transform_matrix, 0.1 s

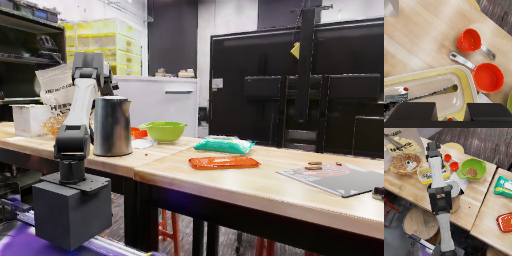R 474 290 102, 55 15 -82, 54 -82 21, 6. Camera -469 -600 252, 88 45 -14, 46 -89 2
matrix: 0.641 0.538 0.547 0.474 0.559 -0.816 0.149 0.290 0.527 0.211 -0.824 0.102; gripper: 0.006

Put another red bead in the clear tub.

matrix: 0.591 0.572 0.569 0.491 0.618 -0.774 0.137 0.297 0.519 0.271 -0.811 0.064; gripper: 0.003
